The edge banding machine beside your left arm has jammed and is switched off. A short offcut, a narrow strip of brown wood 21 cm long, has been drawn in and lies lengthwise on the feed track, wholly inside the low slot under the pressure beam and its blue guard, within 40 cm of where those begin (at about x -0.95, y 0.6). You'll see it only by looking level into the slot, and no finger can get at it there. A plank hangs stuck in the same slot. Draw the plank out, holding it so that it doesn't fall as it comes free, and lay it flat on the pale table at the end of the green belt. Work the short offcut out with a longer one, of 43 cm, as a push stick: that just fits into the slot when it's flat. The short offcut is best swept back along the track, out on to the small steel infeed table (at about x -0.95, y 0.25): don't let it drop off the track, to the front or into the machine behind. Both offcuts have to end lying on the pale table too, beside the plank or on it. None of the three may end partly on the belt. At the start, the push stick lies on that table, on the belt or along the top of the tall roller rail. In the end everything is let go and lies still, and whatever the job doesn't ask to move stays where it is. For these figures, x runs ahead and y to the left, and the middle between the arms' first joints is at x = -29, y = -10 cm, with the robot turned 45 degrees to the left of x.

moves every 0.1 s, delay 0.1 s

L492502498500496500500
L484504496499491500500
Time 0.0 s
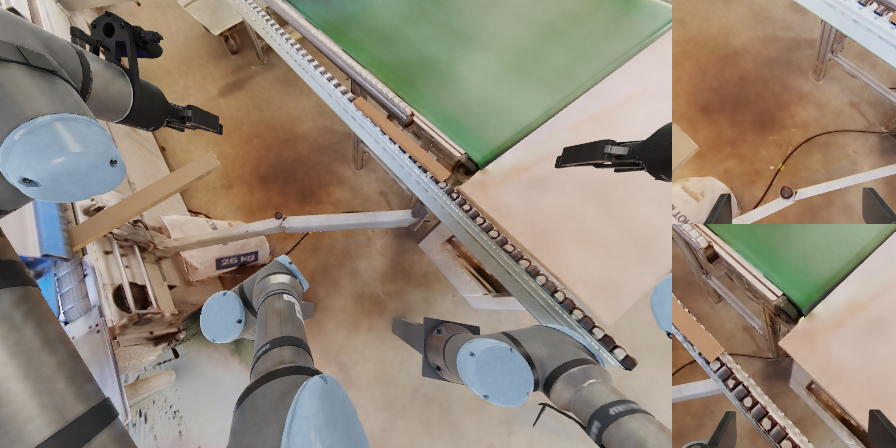C570 R604591314509588546599498484087 L424589342508588547599500483087

L469508492498483499500
L457512489498477499500
L440516485497467499500
L427520481496460498500
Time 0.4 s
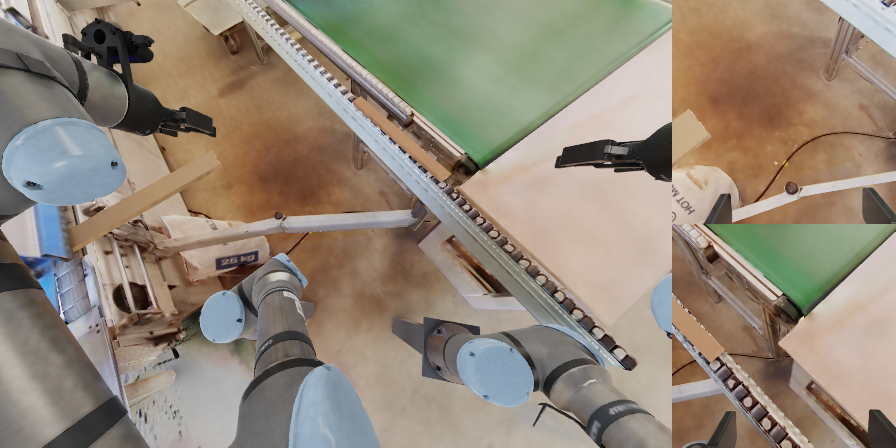C570 R604591314509588546599498484087 L418590341503588547600499495087

L417523478495454498500
L411524476495451498500
L407525474495449498500
L406526474495448498500
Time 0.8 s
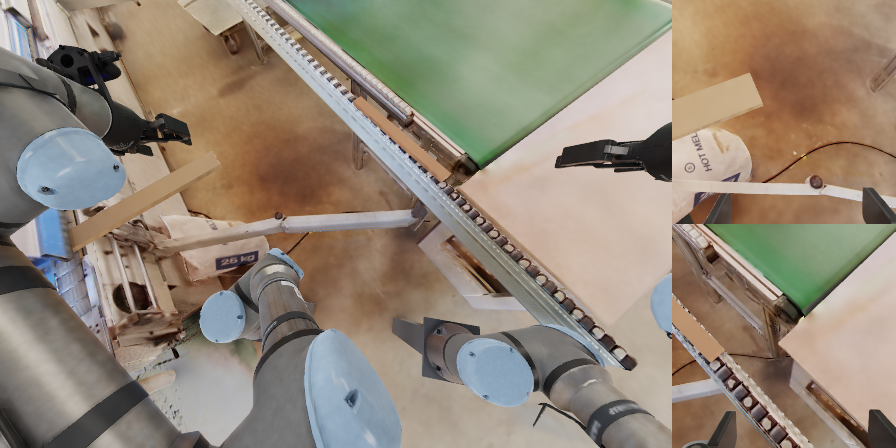C570 R604591314509588546599498484087 L399596336488590542595498530087

L413524475495452498500
L421522477496456499500
L436518481496464499500
L447514484497471499500
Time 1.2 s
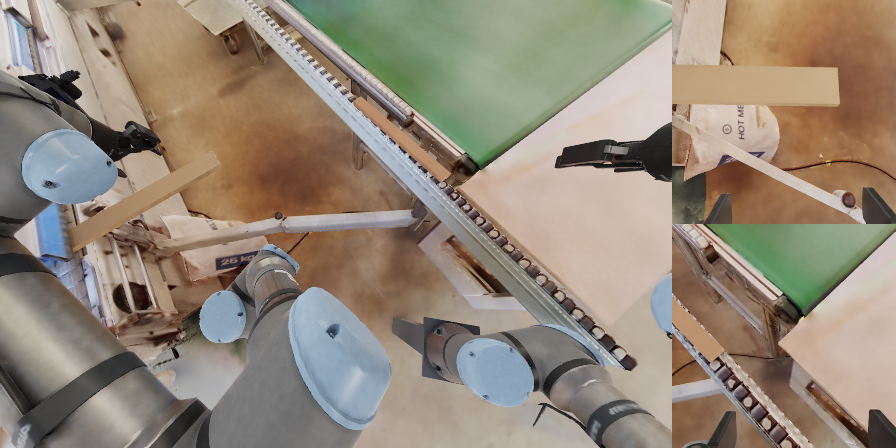C570 R604591314509588546599498484087 L378601330475592530576499565087

L464510489498480499500
L477506493499488500500
L487503497499493500500
L493501499500497500500
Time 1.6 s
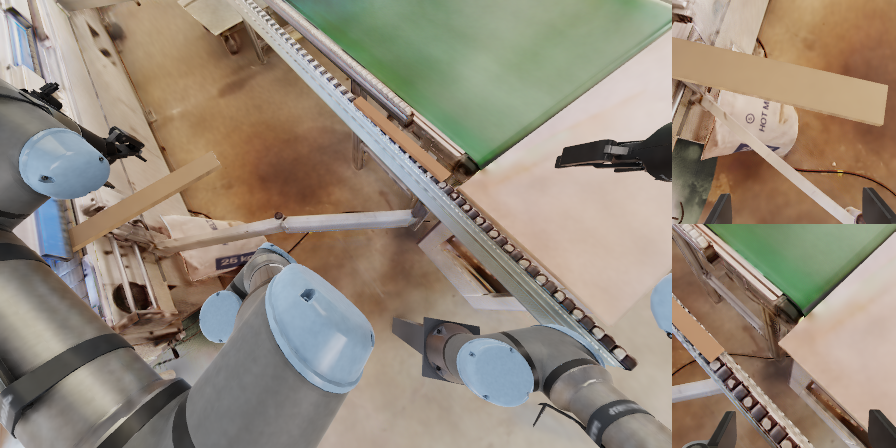C570 R604591314509588546599498484087 L368604327471593523562500579087

L497500500
L498499500
hold
hold
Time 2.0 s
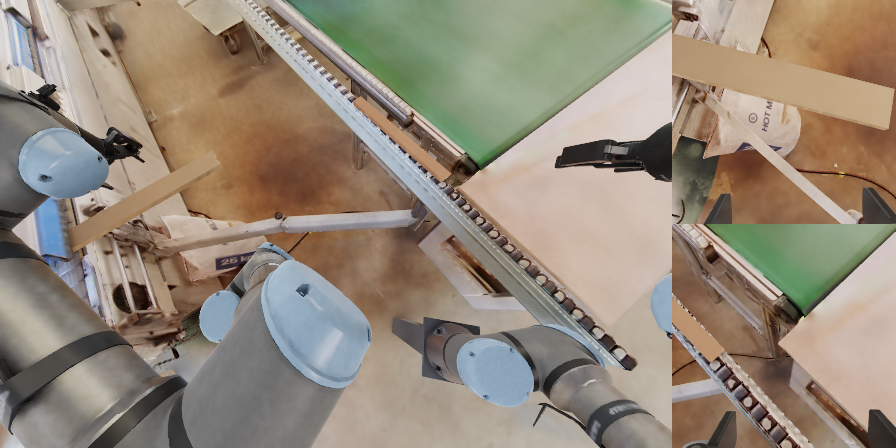C570 R604591314509588546599498484087 L367605326470593522560500580087

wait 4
L492507501500495499500
L483513501500490497500
L469522502500483495500
L458531503499477493500
L443542504499469490500
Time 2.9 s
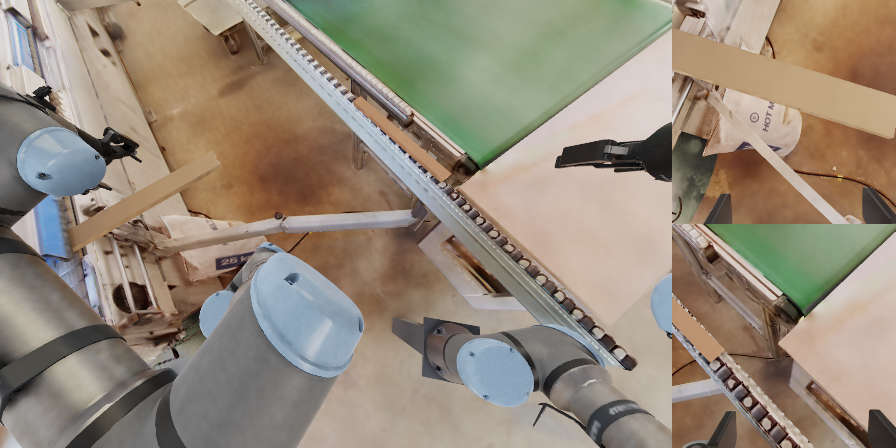C570 R604591314509588546599498484087 L363607327471593521554498584087

L430550505499462488500
L420557506500457486500
L414561506500454485500
L411564506500452484500
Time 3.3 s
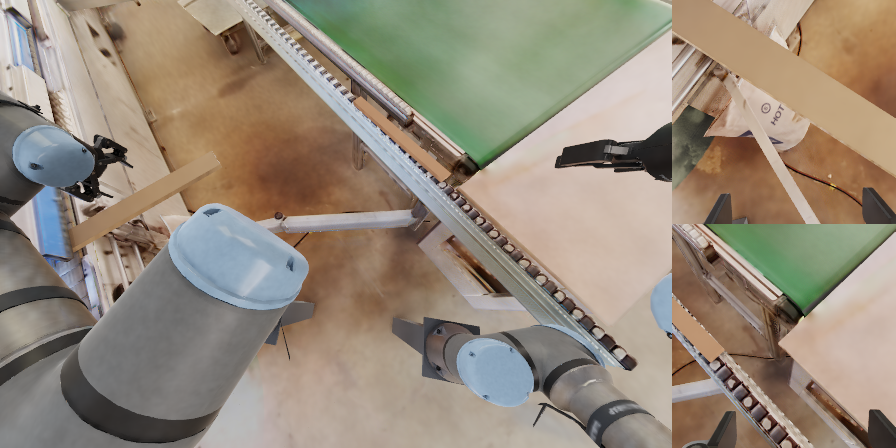C570 R604591314509588546599498484087 L348618328475596513528495596087

L410565506500451484500
L409566506499450484500
L409566506499450484500
L417561506499455485500
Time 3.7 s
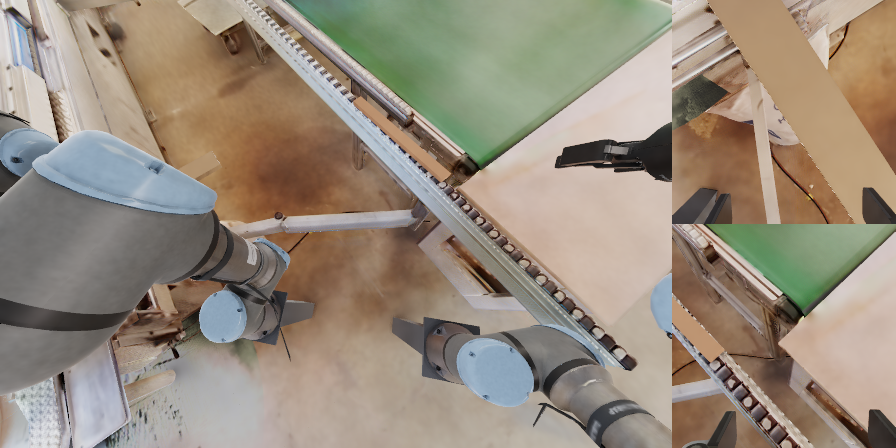C570 R604591314509588546599498484087 L326632330485599505487493599087

L426555505499459487500
L439547505499466489500
L449539504500472491500
L465528503500480493500
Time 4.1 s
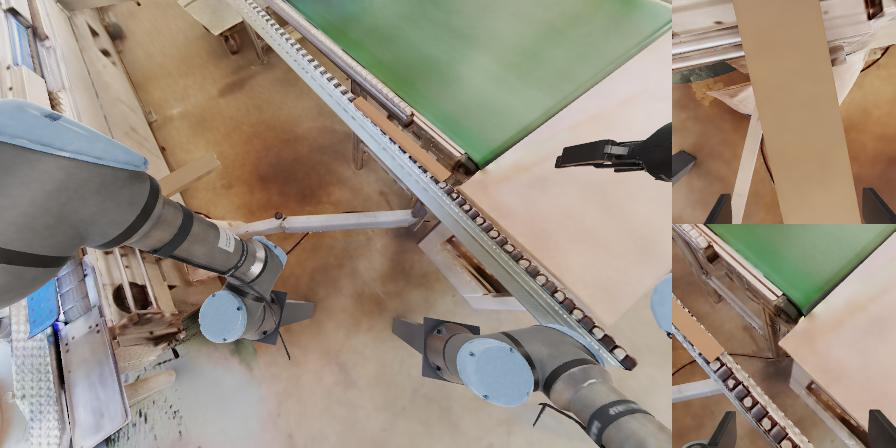C570 R604591314509588546599498484087 L308646331495600501453497588087

L478518501500487496500
L488510500500493497500
L494506500500496498500
L498503500
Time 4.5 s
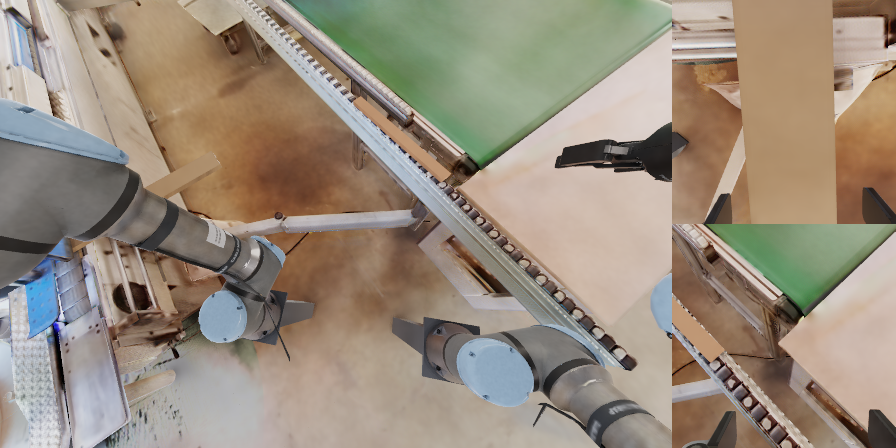C570 R604591314509588546599498484087 L301651332499600500442499582087

L499502500
hold
hold
hold
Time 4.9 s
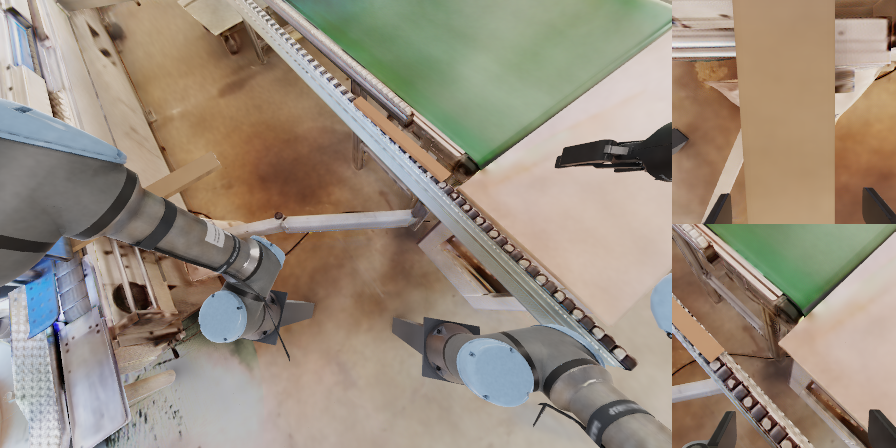C570 R604591314509588546599498484087 L300651332500600500441500581087

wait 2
L501507499
L502515498
L502523498
L502530498
L501532499
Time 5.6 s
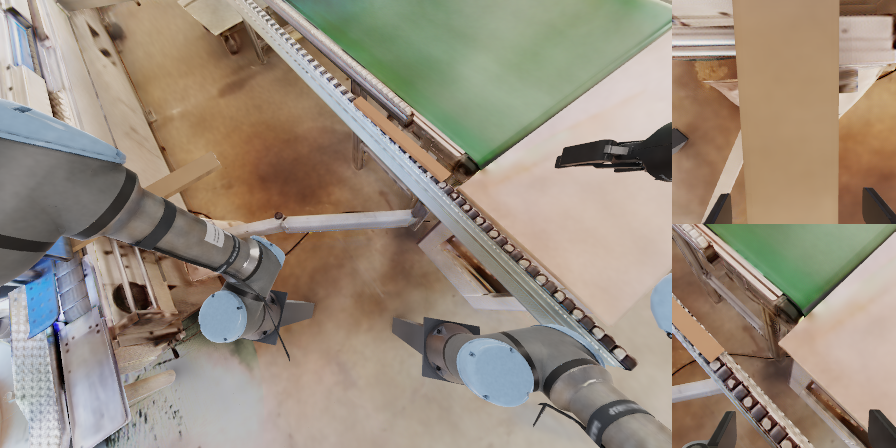C570 R604591314509588546599498484087 L301654332500600500441500581087

L501532499
L501531499
L500530499
L500528499
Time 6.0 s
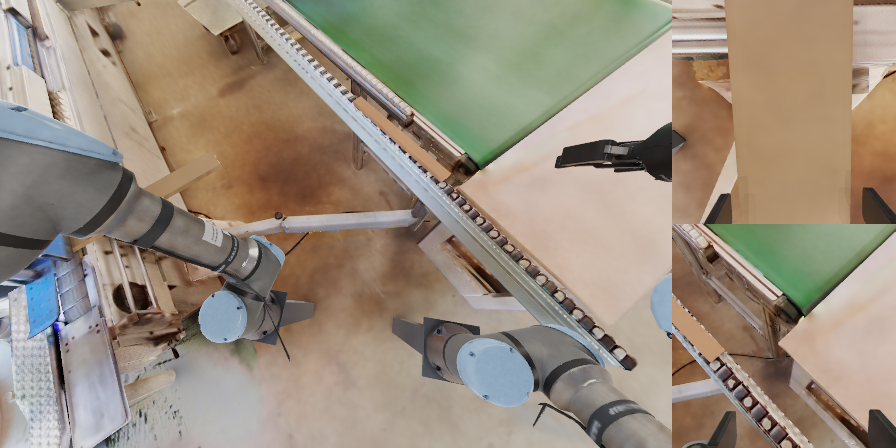C570 R604591314509588546599498484087 L301661331500600500441500581087

L500525500
L500519500
L500513500
L500507500
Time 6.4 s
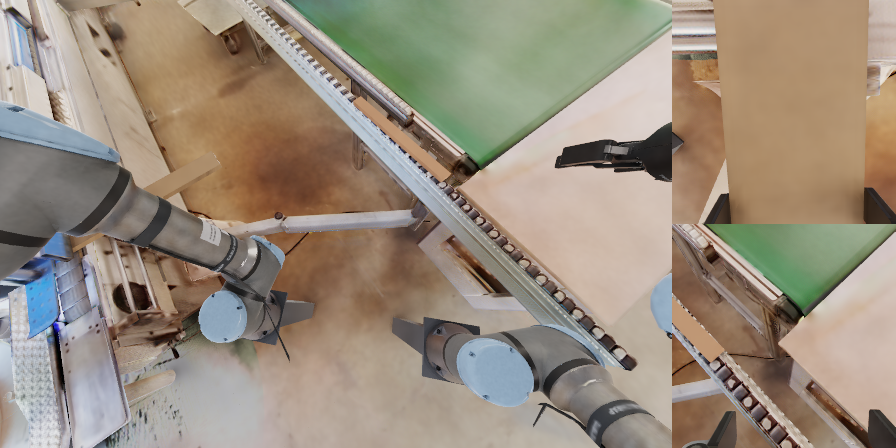C570 R604591314509588546599498484087 L301667331500600500441500581087

L501504500
L501503500499501500474
L501502500499501500474
L500501500499500500474
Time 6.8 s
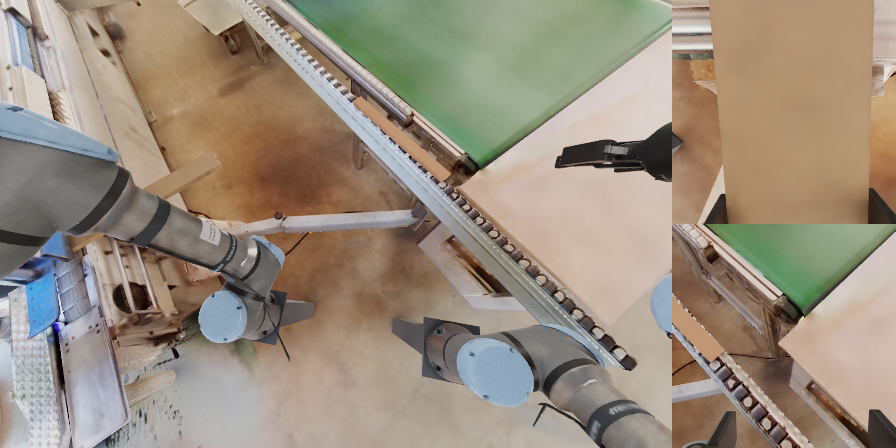C570 R604591314509588546599498484087 L301669331500600500441500581087

hold
L500500500500500500479
L500500500500500500479
L500500500500500500479
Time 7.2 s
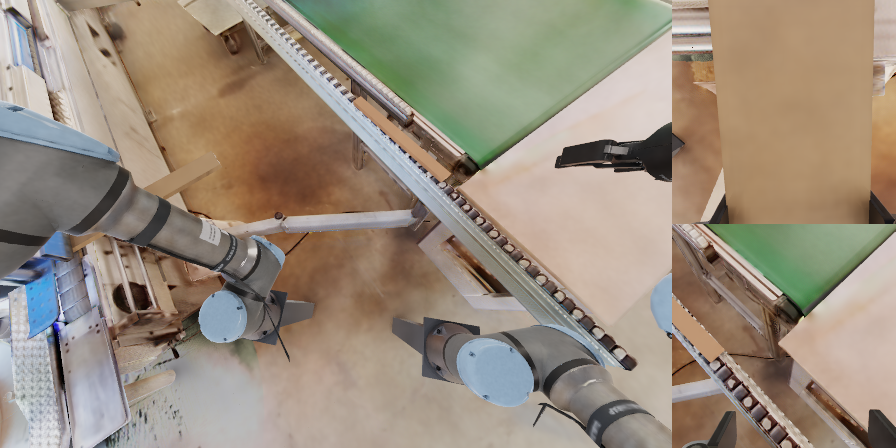C570 R604591314509588546599498484087 L301669331500600500441500581082

R497500501 L500496500501500499490
R493500502501498500500 L500493500502500498490
R490500503 L500493500
R488501504501497500500 L500493500
R485501505501496500500 L504494504
R481501506502495500500 L508494507
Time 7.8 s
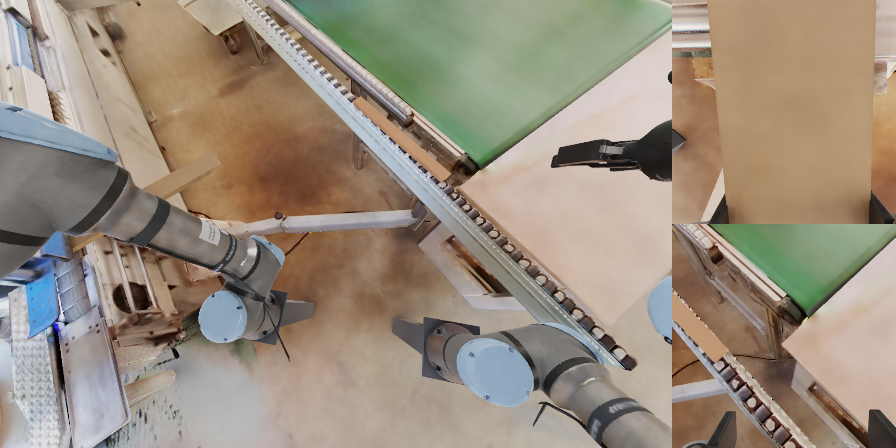C570 R602591314508588547599498486087 L301668331502600501442501581082

R475501508502493501500 L514495512
R470502509503492501500 L520496515
R464502511503491501500 L526498519
R459502513503490501500 L530499521
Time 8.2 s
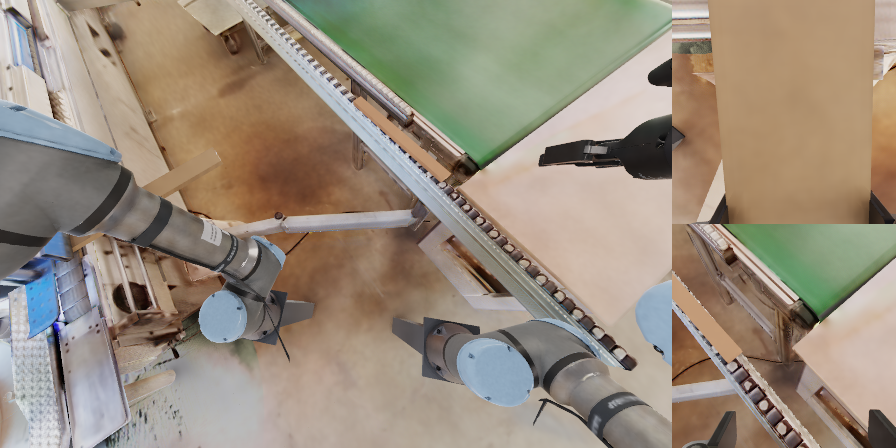C570 R597592316505587549600499491087 L304667333502600501442500581082

R456502514504489501500 L538499527
R454502515504488501500 L545499533
R452503515504488501500 L552499537
R452503515504487501500 L556499540
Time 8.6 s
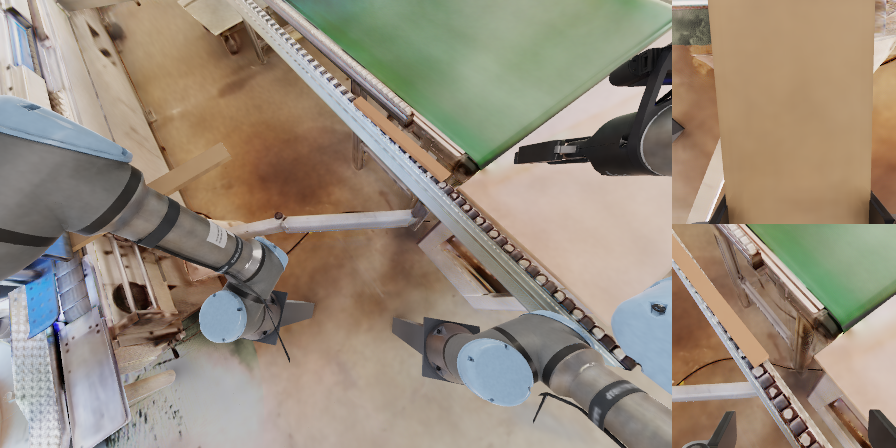C570 R587592319500586551600500500087 L313667340502600501442500581082

R451503515504487501500 L559498541
R451503515504487501500 L561498540
R451503515504487501500 L572491535500503500490
R451503515504487501500 L583485529500507500490
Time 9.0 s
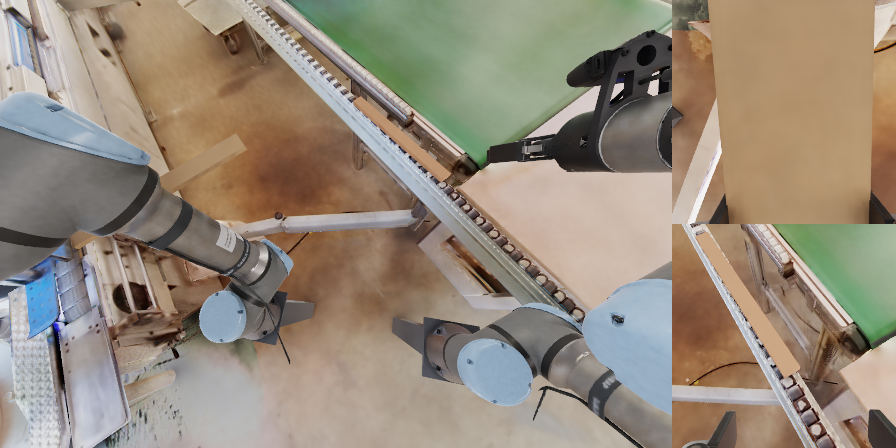C570 R575592323493584554599501511087 L326667349502600501442501581082

R451503515504488501500 L595478518500513500490
R451504516504488501500 L604474508500518500490
R451505516504488501500 L609471496500523500490
R451507516504488500500 L611470487500528500490
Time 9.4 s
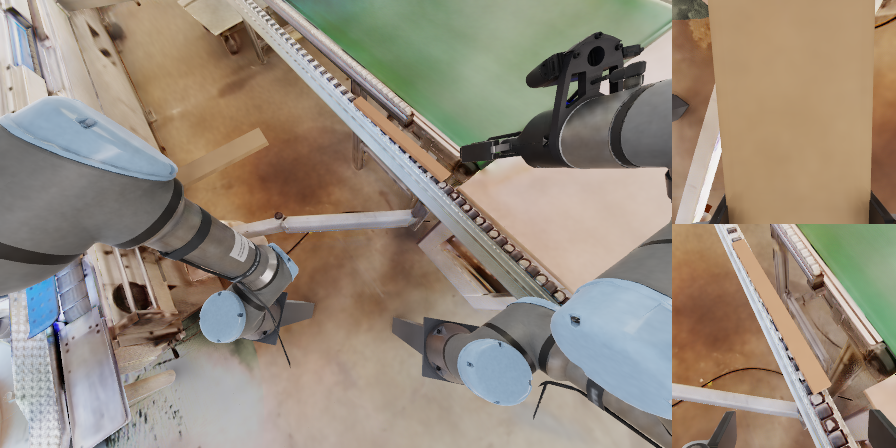C570 R563593326487582556598501521087 L348663355503600501449501586082

R451508516504488500500 L612469478500532500490
R452510516504489500500 L611470472500534500490
R453512517504489501500 L611470468500536501490
R453514517504490501500 L610470465500537501490
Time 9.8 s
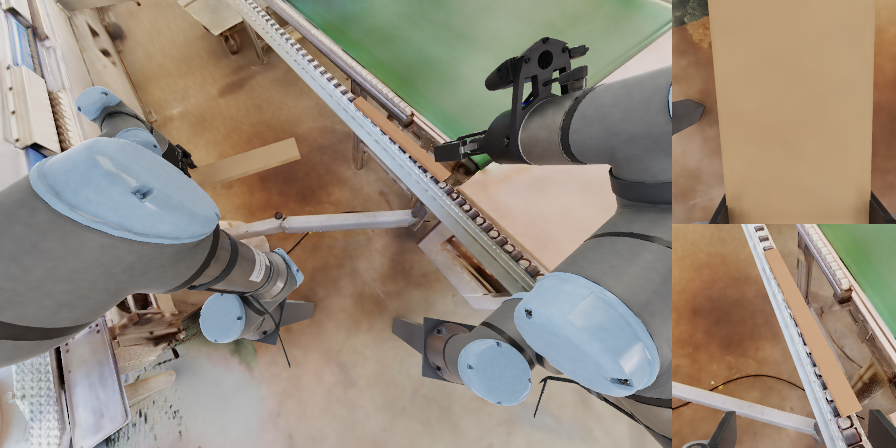C570 R552595330481580557595501530087 L375655351503600500472501596082

R455517518503490501500 L611471467500538501490
R455520518503491501500 L612472469500538500490
R457523518502492500500 L613475474500538500490
R459526518502493500500 L614476479500538500490
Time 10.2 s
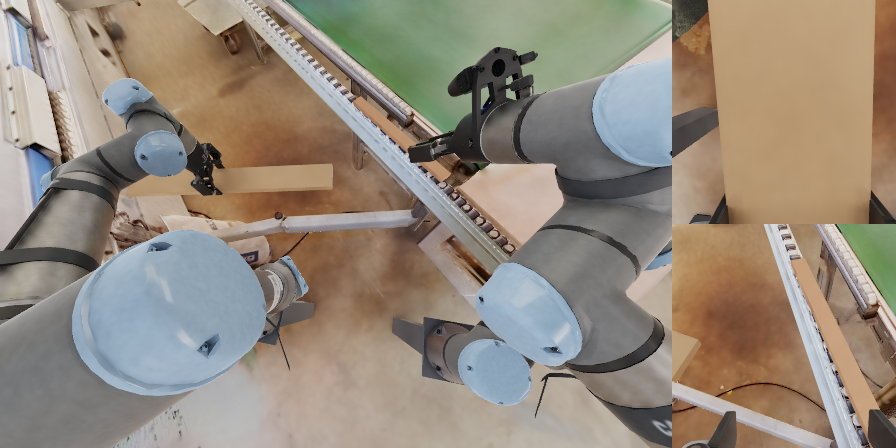C570 R541598334476578558593501538087 L402648344502600499503500600082

R462529518502494500500 L615479487500537500490
R465532518502495500500 L616481494500536500490
R468535518501496500500 L617483503500535500490
R471538518 L617484510501535500490
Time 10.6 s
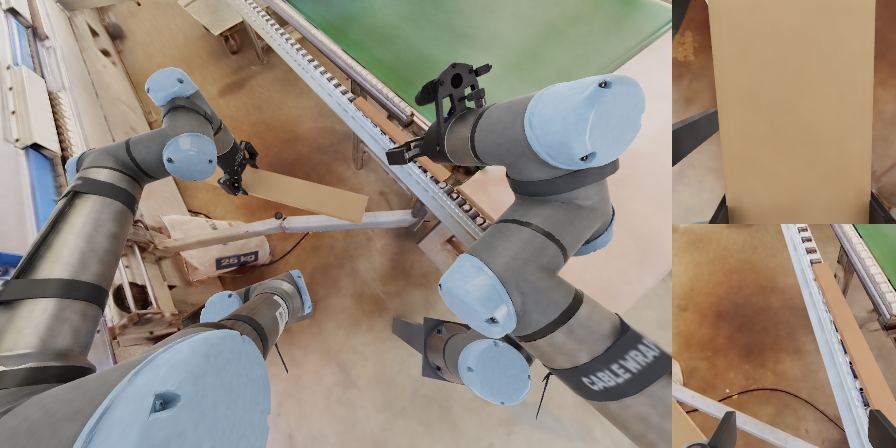C570 R532605339473577558590500543087 L429643341502600499534501594082

R474540518 L616488519500533500490
R475541517 L616491525500532500490
R477540516 L615494532500531500490
R479538515 L614496537500530500490
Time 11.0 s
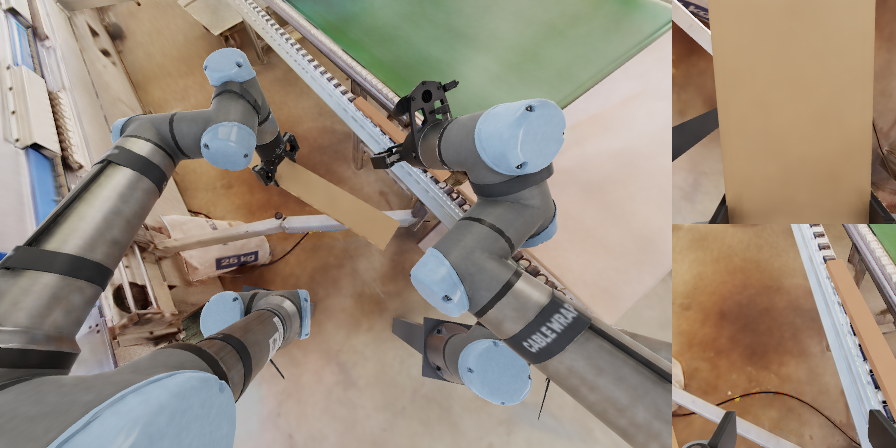C570 R525614343472577557590500544087 L457640345502600498559501581082

R481534514 L614497541501530500490
R483531513 L613498544501529500490
R487525510 L608499543501528500490
R489520508 L602499541501526500490
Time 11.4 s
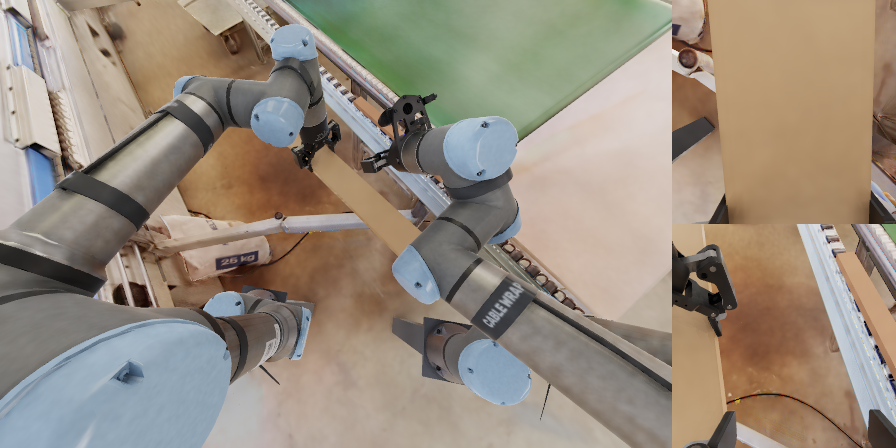C570 R520622347472577557590500544087 L483639355501600497577501564082

R492516506 L583500533500521500490
R493513505 L565500526500517500490
R495509503 L543500517500511500490
R497506502 L526500510500506500490
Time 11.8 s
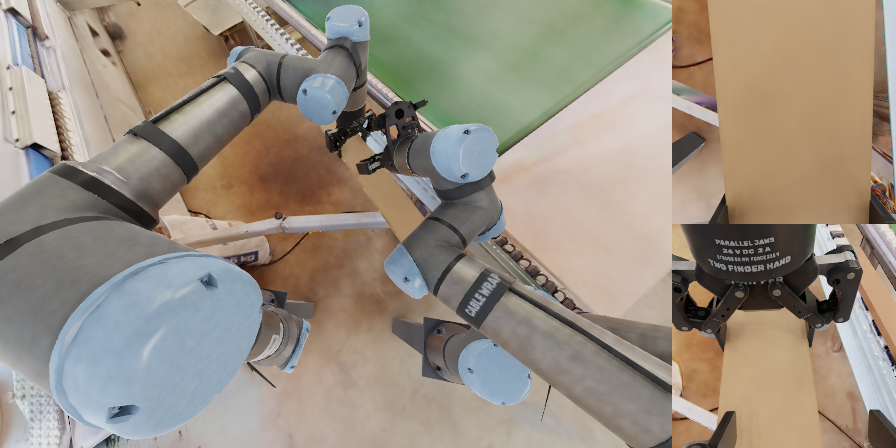C570 R518626348472577557590500544087 L504639364501600498588500548082

R498504501 L514500505500503500490
R499502500 L507500503
L504500501
L502500501
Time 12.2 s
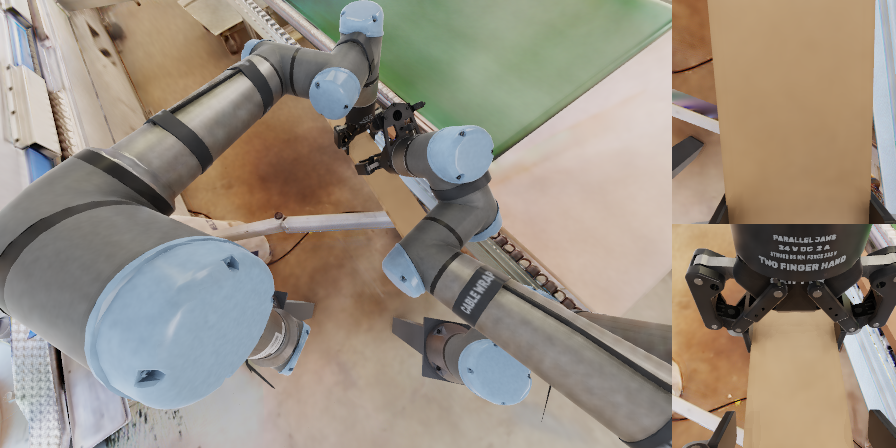C570 R518627349472577557590500544087 L509639366501600497590500544082

hold
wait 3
R498506504
R497511508
R495517512
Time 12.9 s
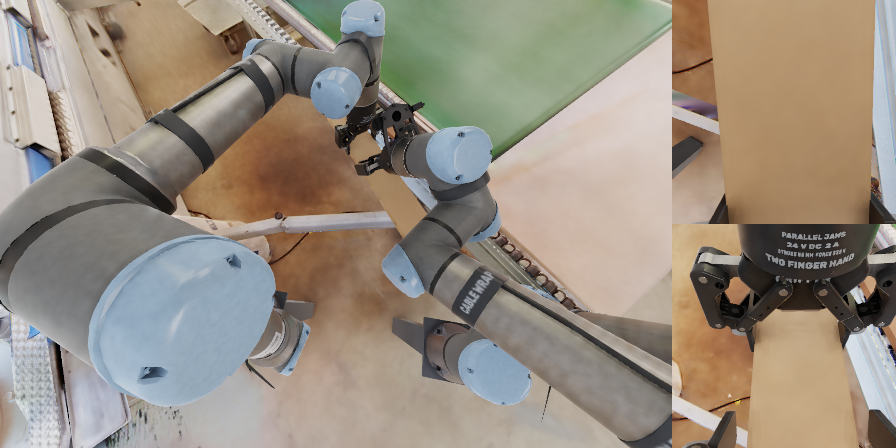C570 R517628349472577557590500544087 L509639366501600497590500544082

R494520515
R493522516
R493522517
R493520516
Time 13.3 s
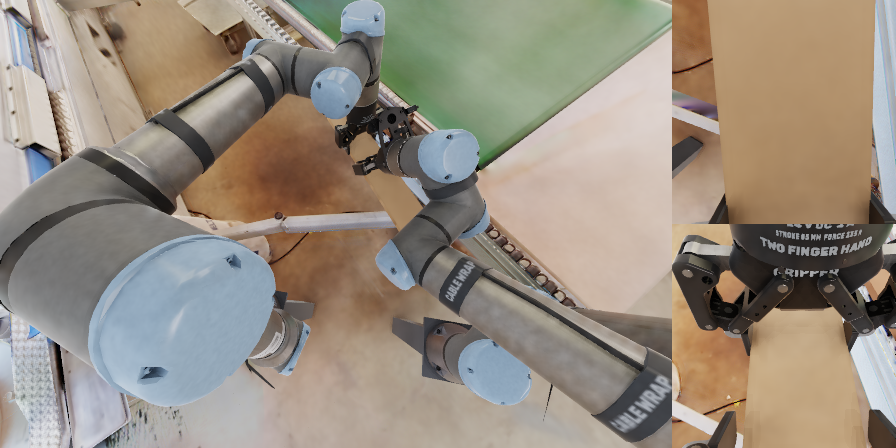C570 R516632352472577557590500544087 L509639366501600497590500544082

R493518515
R495512511
R497507508
R498503505
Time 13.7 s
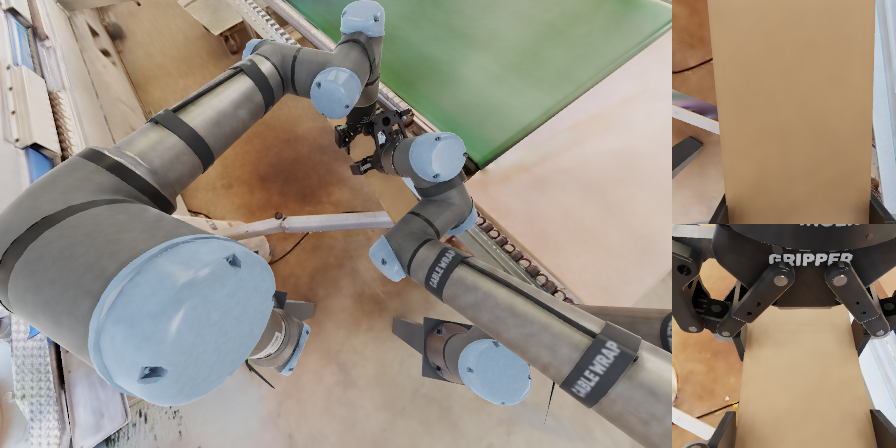C570 R514637355472577557590500544087 L509639366501600497590500544082

R499501503
R499500502501500500474
R499499501501500500474
R500499501501500500474
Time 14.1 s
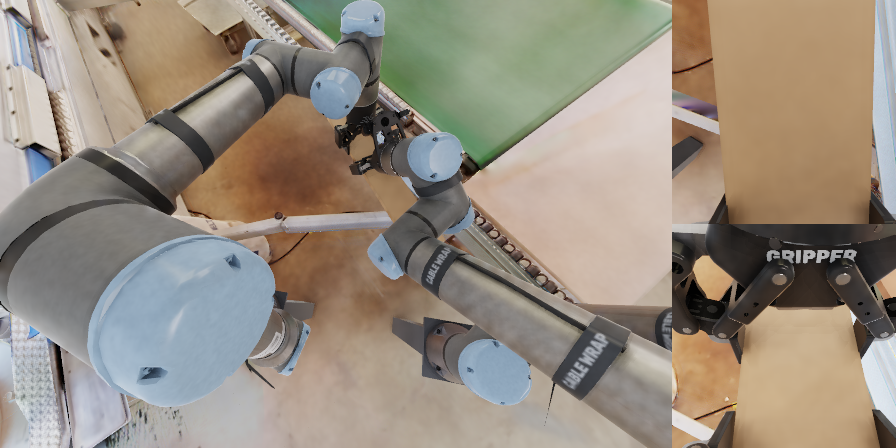C570 R514638356472577557590500544087 L509639366501600497590500544082

hold
R500500500500500500479
R500500500500500500479
R500500500500500500479
L500500500500500500514
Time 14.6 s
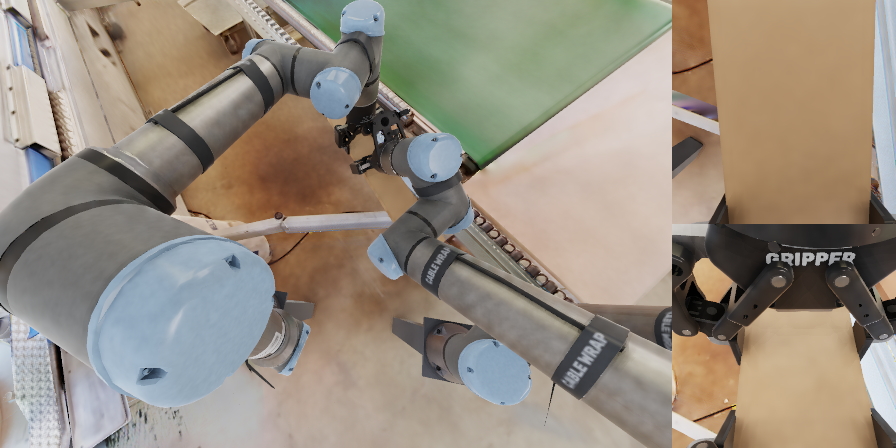C570 R514638356472577558590500544082 L509638366501600498590500544082

L500500500500500500505
L500500500500500500505
L500500500500500500505
L500494500500500500505
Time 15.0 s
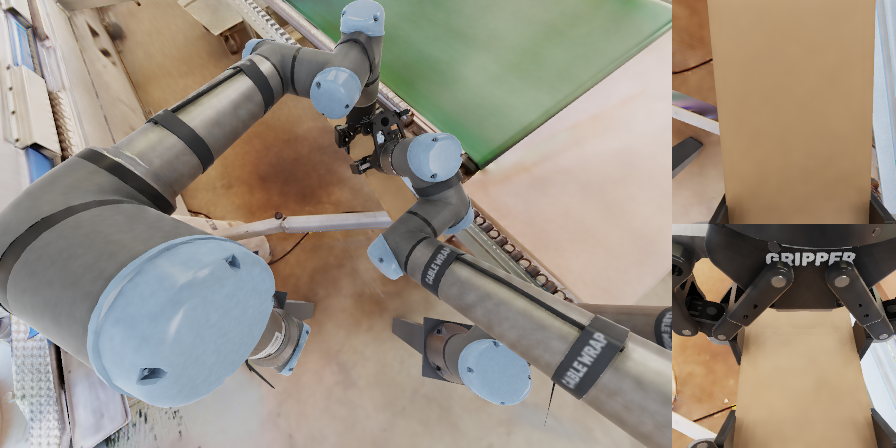C570 R514638356472577558590500544082 L509638366501600498590500544085

L500488500
L499472499
L497458498
R509499500500502500490 L483446491
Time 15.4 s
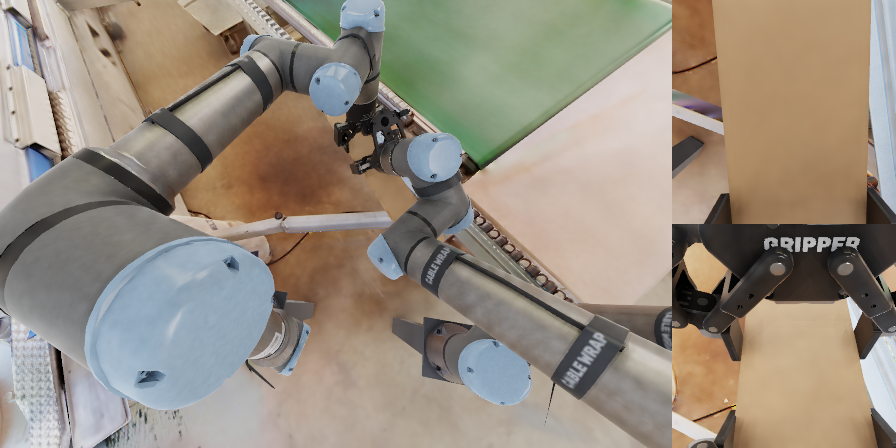C570 R514638356472577558590500544082 L509635366501600497590500544087

R519498501500505500490 L470438484
R540496503500510500490 L459438479
R559493504500514501490 L454441476
R581491506500519501490 L459452479
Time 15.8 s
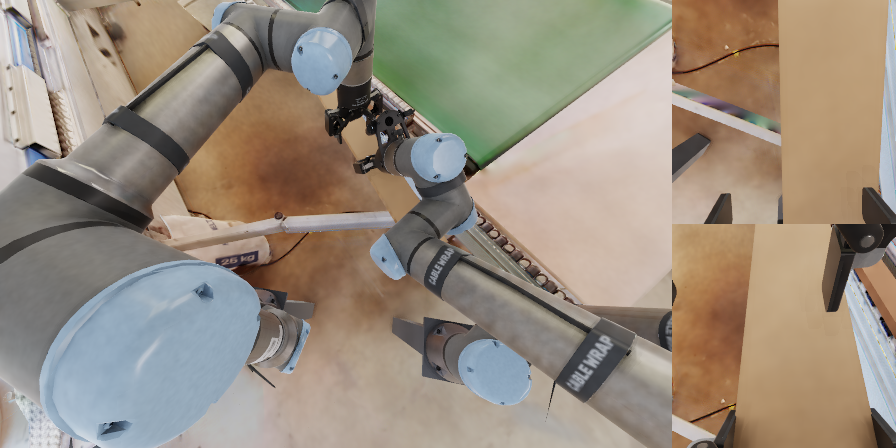C570 R518637356474577559591500541082 L503622362501600497590500544087

R597489506500523501490 L467463483
R608488507500526500490 L478476489
R615487507500528500490 L486485494
R618487507500528500490 L492492497
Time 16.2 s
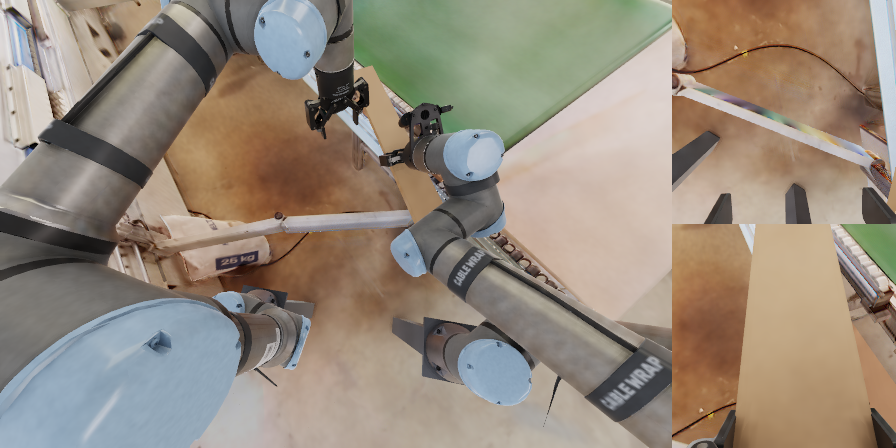C570 R539635358484577562597500524082 L495613358501600497590500544087

R619487507500529500490 L496496499
R620489506500529500490 L498498500
R621489506501529500490
R621491506501528500490
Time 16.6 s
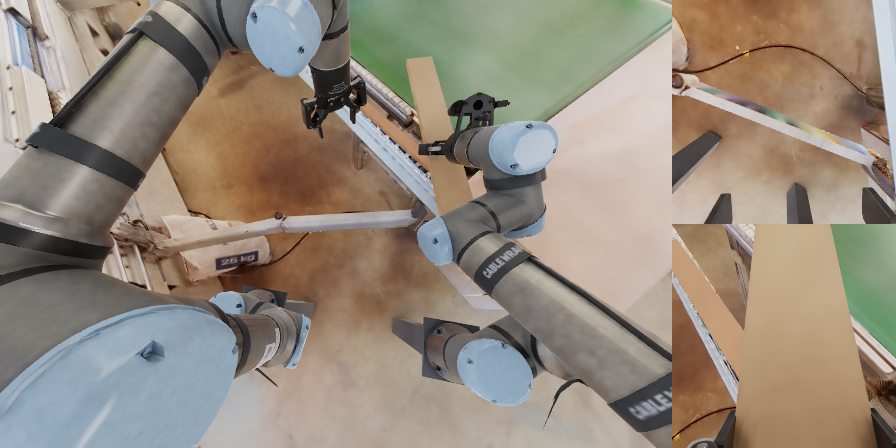C570 R568633360500577564600500501082 L494611357501600497590500544087

R621494506501528500490
R621499506500527500490
R621503505500527500490
R621508505500526500490
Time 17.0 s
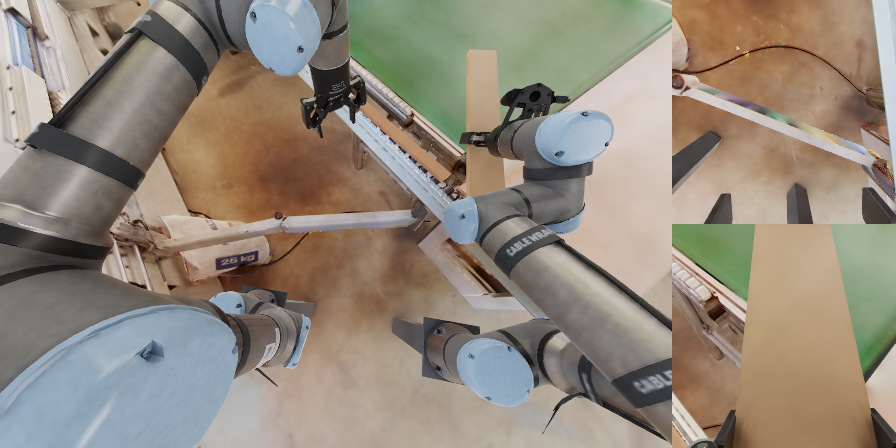C570 R600632362516577562597500475082 L494611357501600498590500544087

R620511504501526500490
R620517504501526500490
R619520504501525500490
R618525503501524500490
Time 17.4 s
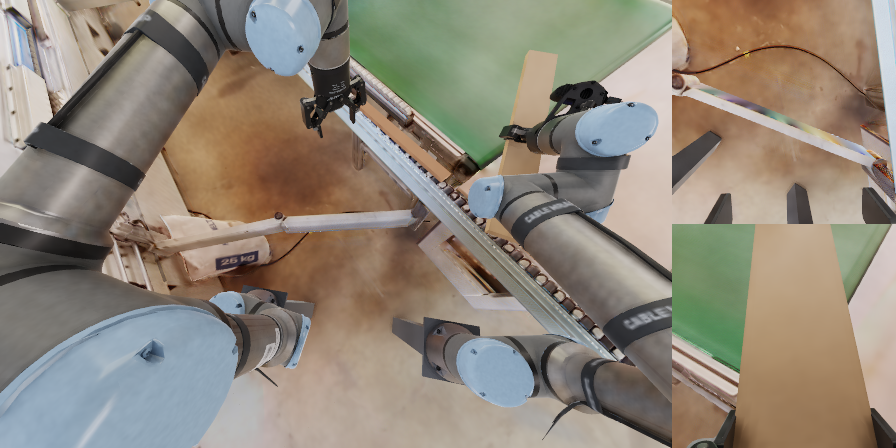C570 R625634364528577558591500457082 L494611357501600498590500544087

R618529503501524500490
R617532502500523500490
R616535502500523500490
R616537502500522500490
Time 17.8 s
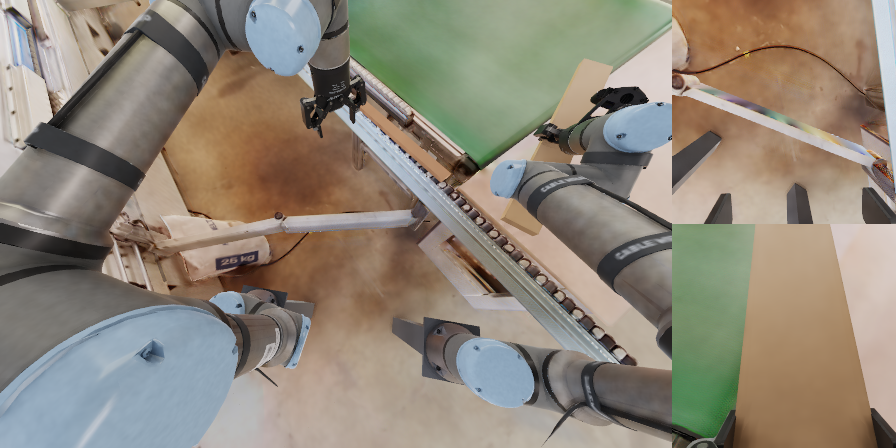C570 R653641365538576552580500440082 L494611357501600498590500544087

R615539502500522500490
R609547502501521500490
R603554503501519500490
R585564504501515500490
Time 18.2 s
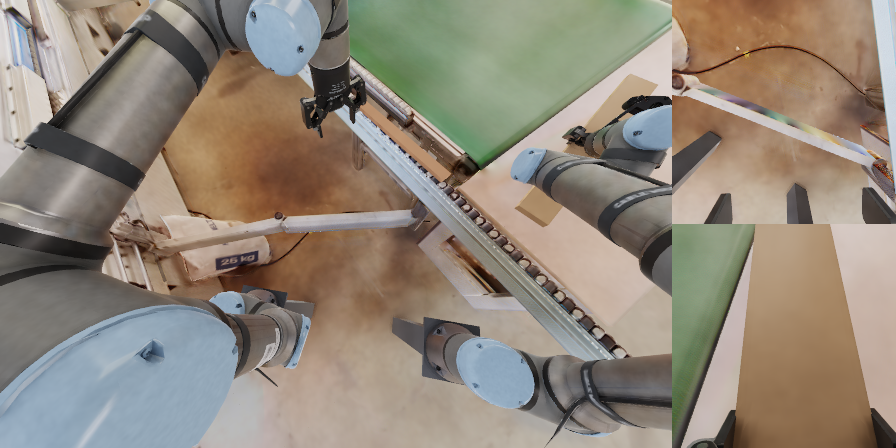C570 R680651366547577544568500427082 L494611357501600498590500544087

R569571504500512500490
R551578505500508500490
R537582506500505500490
R526578506
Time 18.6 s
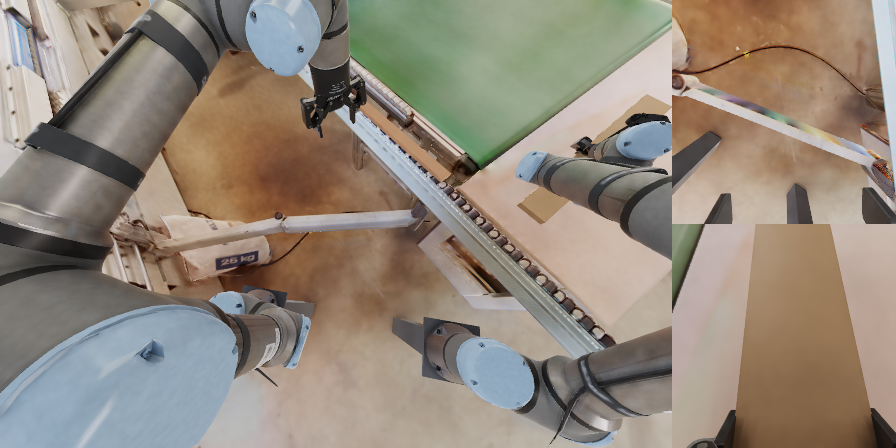C570 R697667367551577539560500420082 L494611357501600498590500544087

R519573505
R513559504
R508547503
R505535502
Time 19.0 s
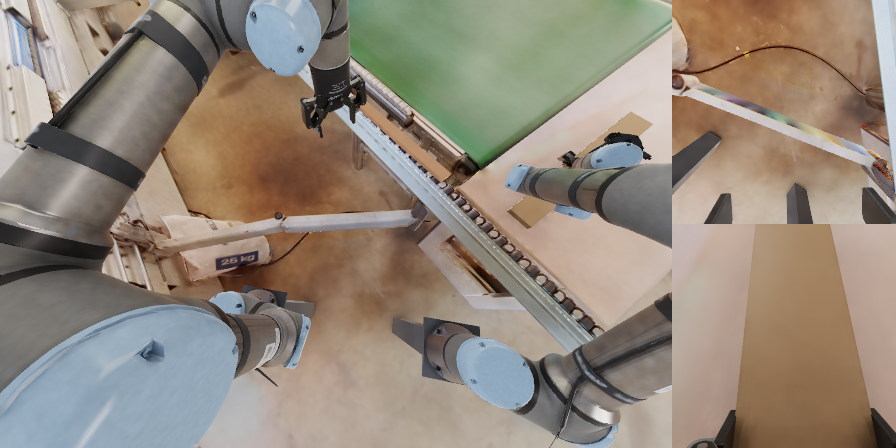C570 R703685368552577538559500419082 L494611357501600498590500544087

R503528501
R502518501
R501511500
R501506500500500500514
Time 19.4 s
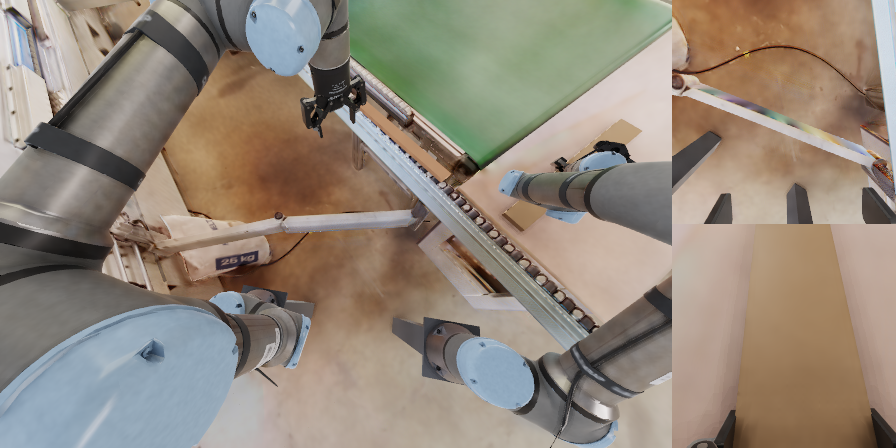C570 R703692369552577538559500419082 L494611357501600498590500544087

R501503501500500500505
R501502501500500500505
R501501501501500500505
hold
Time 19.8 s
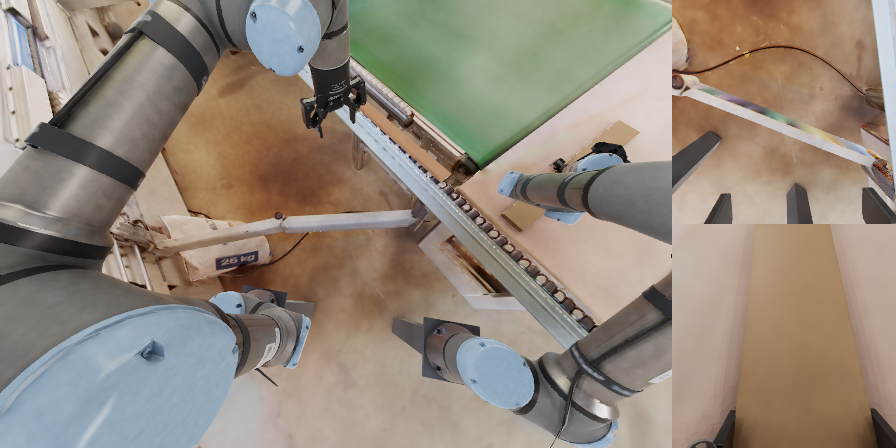C570 R703693369552577538559500419085 L494611357501600498590500544087

hold
hold
hold
hold
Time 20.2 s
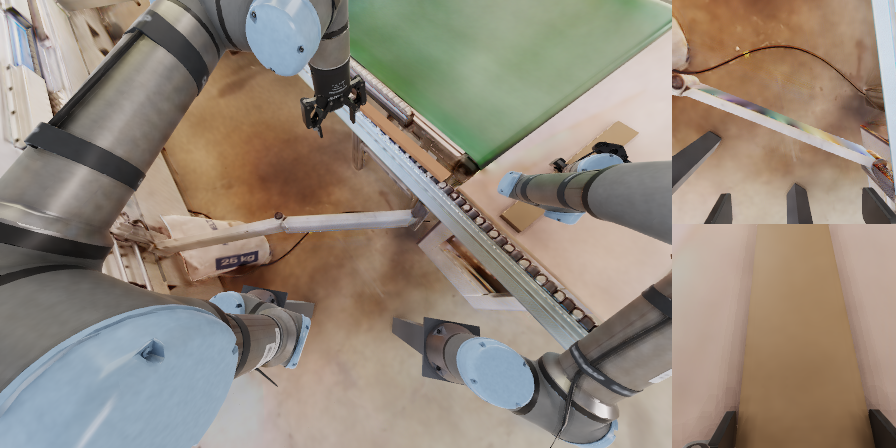C570 R704694369552576538559501419087 L494611357501600498590500544087

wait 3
R499492499 L507504505503499502500
R499484498 L515509510506499504500
R495465495499499500500 L531519521514497508500
R492447492499498501500 L546528530520495512500
R484431480495492504478 L562537540527494516500
R476420469492487506478 L575544548532492519500
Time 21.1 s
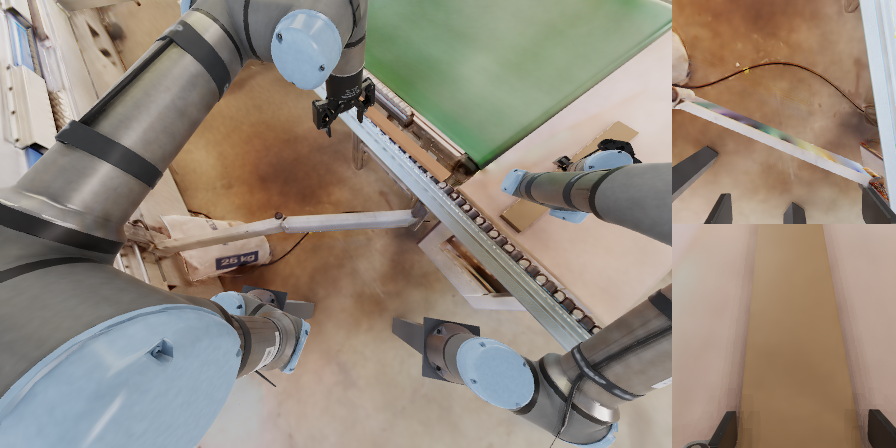C570 R703687368551577538559500419087 L500615362495600507589501546087

R469412457489482509478 L583548553536491521500
R464407449487479511490 L589551556538491521500
R461405444486477512492 L587548554537491520500
R459404441486476513500 L583545551536492519500
